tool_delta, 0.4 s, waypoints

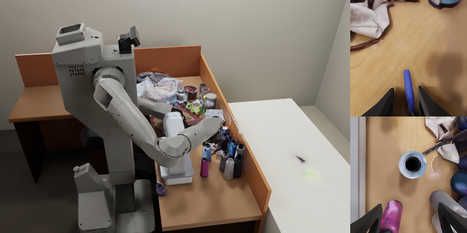R 201 1158 1408, -5 94 35, 98 -1 18, 66. L 124 1320 1634, 53 67 -52, -71 0 -71, 28. Camera 1334, 0 56 83, 100 0 0

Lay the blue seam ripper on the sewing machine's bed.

R522506508499500505501 L498501507500500501494
